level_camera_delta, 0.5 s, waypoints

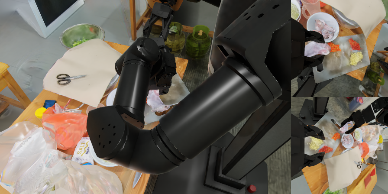R 25 546 740, -36 80 -48, -81 -1 59, 54. L 31 635 520, -9 94 32, 99 6 12, 45. Camera 715, 0 78 62, 100 0 0

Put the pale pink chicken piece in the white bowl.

R528491567497507501501 L547533605495508493490
